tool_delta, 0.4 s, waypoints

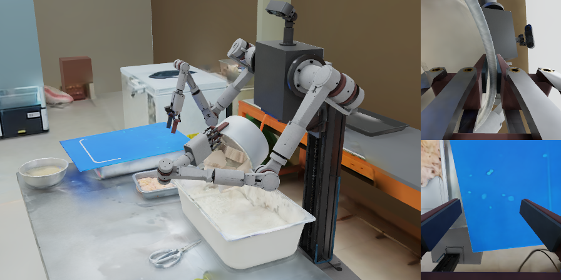R -194 735 2143, -23 97 -11, -34 3 94, 78. L 54 537 1609, 65 -33 68, -24 -94 -23, 8. Camera 915, 0 34 94, 100 0 0

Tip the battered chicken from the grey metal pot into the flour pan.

R500500500 L504505448473509505492
